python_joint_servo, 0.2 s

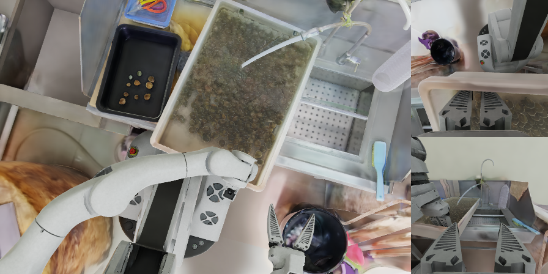R joints -154 -3 49 -152 40 -24 21, 335 -410 254, 92 3 -38, 2 -100 -2, 119. L joints -6 -20 114 -49 -2 -29 -61, 428 -240 121, 5 -11 -99, 15 98 -10, 25. Camera 374 -127 1400, 10 3 -99, 25 -97 0
right.servo_j([-2.685, -0.054, 0.859, -2.657, 0.693, -0.410, 0.362])
right.gripper.move(0.119)
left.servo_j([-0.101, -0.357, 1.992, -0.854, -0.029, -0.502, -1.070])
left.gripper.move(0.025)

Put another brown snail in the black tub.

left.servo_j([-0.129, -0.325, 1.978, -0.913, -0.039, -0.484, -1.083])
left.gripper.move(0.024)
